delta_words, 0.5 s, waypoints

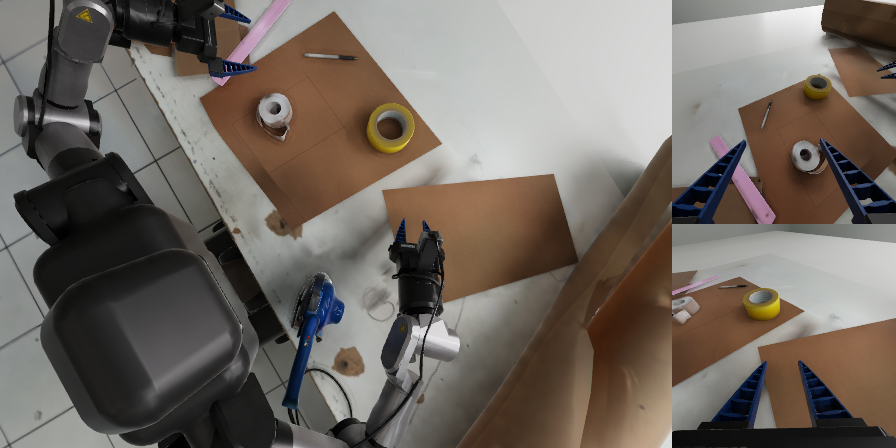R 191 837 54, 7 55 83, 99 3 -10, 46. L -184 710 429, 81 57 11, 14 -1 -99, 101. Camera 933, 0 100 7, 100 0 0

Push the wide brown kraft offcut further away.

R left 39 down 52 near 117 ccw 1 open 1
